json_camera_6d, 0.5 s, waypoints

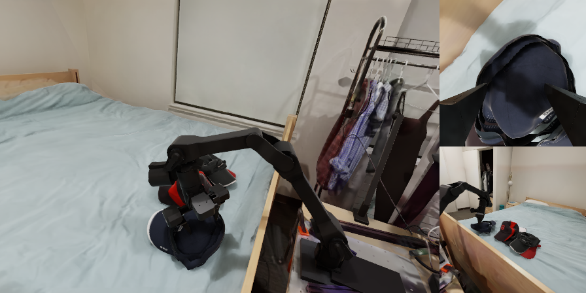R -51 226 655, 19 91 38, -86 34 -38, 80. Camera 592, 11 -90 -42
{"arm": {"position": [-0.051, 0.226, 0.655], "rotation": [0.473, 0.249, -0.845, -0.859, 0.342, -0.381], "gripper": 0.080}}

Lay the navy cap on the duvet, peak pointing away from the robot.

{"arm": {"position": [-0.048, 0.199, 0.643], "rotation": [0.483, 0.295, -0.825, -0.868, 0.285, -0.406], "gripper": 0.078}}
